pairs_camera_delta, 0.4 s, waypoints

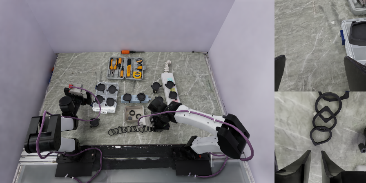R 132 203 940, -23 51 83, -12 -86 50, 16. L -323 4 1006, 12 -74 67, 99 17 0, 88. Camera 953, 1 -52 -85

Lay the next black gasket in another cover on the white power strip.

R: position x=-11 y=+14 z=+0 rotation rx=-1.9 ry=-2.3 rz=-0.6 grip=+1 | L: position x=+0 y=+0 z=+0 rotation rx=+0.1 ry=+0.0 rz=+0.0
